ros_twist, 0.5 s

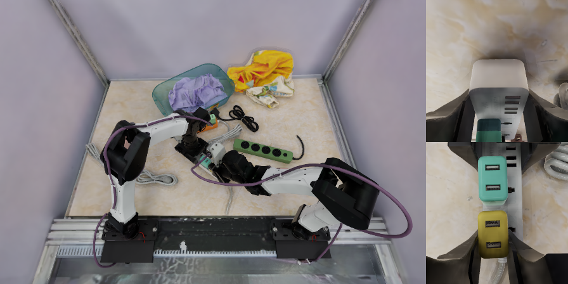R 215 -8 50, 50 63 -60, 78 -62 -1, 26. L 284 62 16, 0 1 -100, 78 -63 0, 49. Camera -112 -22 857, 49 3 -87, 0 -100 -3

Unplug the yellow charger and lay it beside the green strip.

right_twist: {linear: {x: 0.004, y: 0.001, z: 0.077}, angular: {x: 0.10, y: -0.08, z: 0.00}}
right_gripper: {position: 0.000}
left_twist: {linear: {x: -0.001, y: -0.002, z: 0.002}, angular: {x: -0.01, y: 0.00, z: 0.00}}
left_gripper: {position: 0.007}
